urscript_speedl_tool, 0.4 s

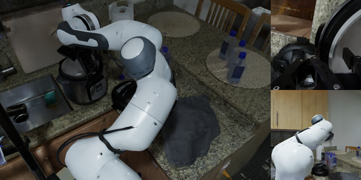R -224 735 856, 15 98 -14, -69 21 70, 44. Camera 1093, 0 70 71, 100 0 0

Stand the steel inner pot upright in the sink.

speedl(in_tool([0.001, -0.001, 0.000, 0.00, 0.01, 0.01]), a=5)
rq_move(254)
